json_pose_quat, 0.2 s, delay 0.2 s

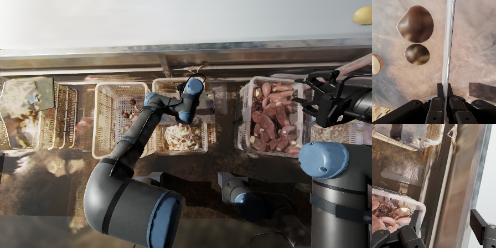R 480 -368 708, 52 26 -82, 79 23 57, 62. L 505 56 320, -9 25 -96, 14 -96 -26, 4. Camera 308 3 1171, 12 3 -99, 0 -100 -3
{"right": {"position": [0.480, -0.368, 0.708], "rotation": [0.140, 0.559, 0.771, 0.270], "gripper": 0.062}, "left": {"position": [0.505, 0.056, 0.320], "rotation": [0.128, -0.988, -0.074, 0.037], "gripper": 0.004}}

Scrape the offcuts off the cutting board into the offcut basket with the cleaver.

{"left": {"position": [0.505, 0.063, 0.323], "gripper": 0.000}}
